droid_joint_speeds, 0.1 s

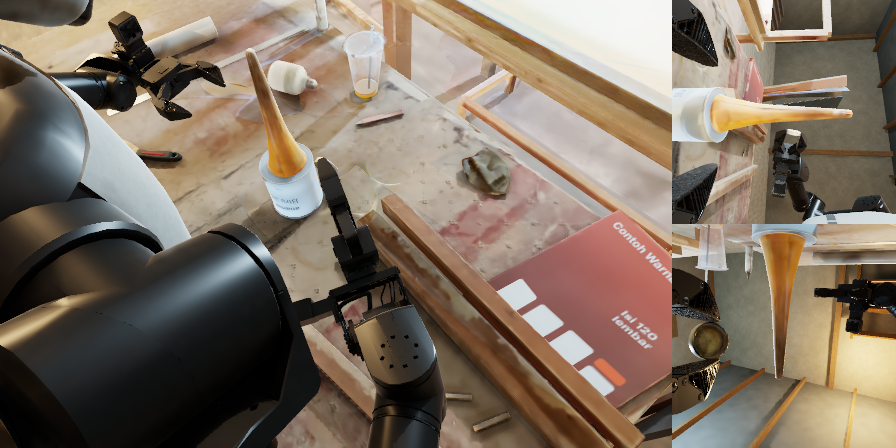R joints 25 -36 13 -115 78 -27 -32, 321 -45 256, 56 79 25, -19 -17 97, 38. L joints -28 52 -49 -47 73 -36 -103, 376 295 205, 0 -100 0, -100 0 0, 92. Camera 22 -374 769, 37 41 -83, 59 -80 -13

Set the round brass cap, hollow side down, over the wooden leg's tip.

[-0.52, 0.31, 0.23, 0.23, 0.93, 0.34, -0.72, 1.00, 0.00, 0.00, 0.00, 0.00, 0.00, 0.00, 0.00, 0.00]
